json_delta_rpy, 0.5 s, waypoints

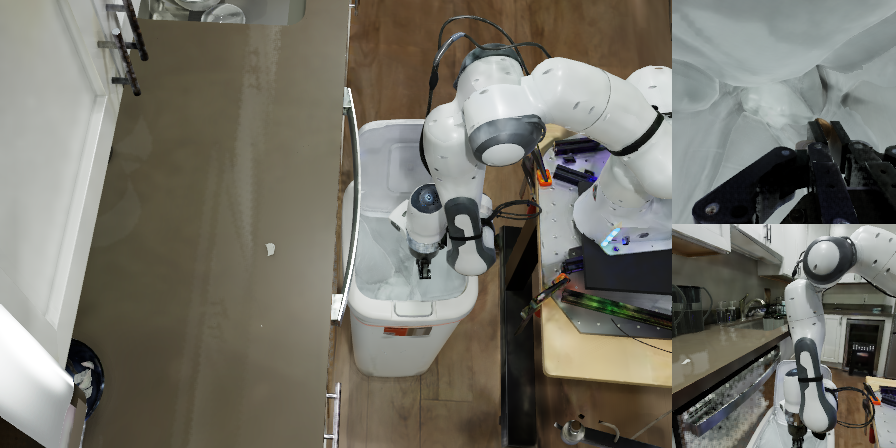R 365 37 -386, -7 -1 -100, -9 100 -1, 11. Camera 525 849 1403, 3 -45 -89, -100 -8 1

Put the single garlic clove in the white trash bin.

{"arm": {"position": {"x": -0.1, "y": 2.0, "z": -1.0}, "rotation": {"roll": 0.5, "pitch": -0.2, "yaw": 0.1}, "grip": 0.00}}
